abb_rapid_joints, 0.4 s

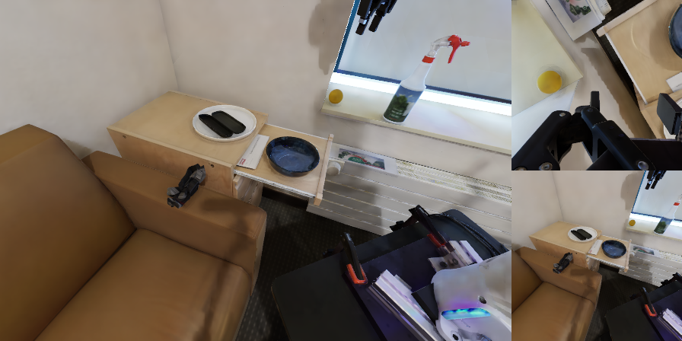R joints -24 9 12 -105 -1 122 -29, 622 -134 374, 12 -1 -99, -27 96 -4, 60. Camera 66 415 488, 65 -28 -71, -34 -94 6
MoveAbsJ [-24.0,9.1,12.3,-105.3,-1.3,121.7,-29.2], vmax, fine, tool0;
g_MoveTo 59.6;

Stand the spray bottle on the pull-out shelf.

MoveAbsJ [-26.7,11.0,9.5,-99.9,-1.0,116.1,-34.3], vmax, fine, tool0;
g_MoveTo 60.5;
